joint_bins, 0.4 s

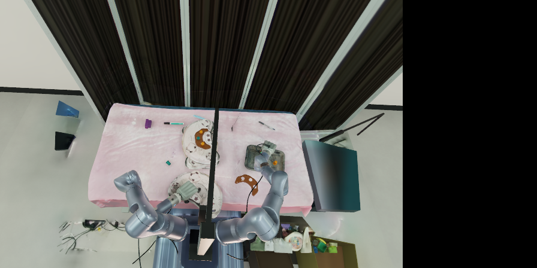R joints 50 -97 35 -43 12 39 -76, 544 -389 23, 16 34 -93, 90 -44 0, 16, tips -18 97 114, -36 116 137, -40 79 98, -50 82 79, -68 78 74. L joints -49 -102 22 -111 63 83 52, 213 54 60, -7 -25 -96, 69 -71 13, 69, tips -8 79 130, 5 139 142, 15 78 86, 28 81 72, 46 79 68. Camera -146 24 1382, 51 0 -86, 4 -100 3

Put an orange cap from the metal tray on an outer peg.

128 128 128 128 128 128 128 20 128 128 128 128 128 128 128 128 128 128 128 128 128 128 128 130 122 129 141 129 125 122 122 128 128 128 128 128 128 128 128 128 128 128 128 128 128 128
